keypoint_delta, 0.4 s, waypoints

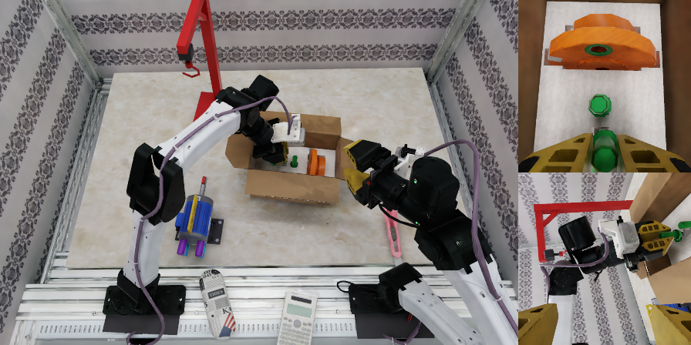R 170 633 379, -59 29 75, 16 96 -24, 60. L 50 810 507, 56 83 -8, -12 -1 -99, 13. Camera 956, -2 87 49, 100 2 0

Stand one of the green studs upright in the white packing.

R499500499500496502501505499 L500515502504499514501498489
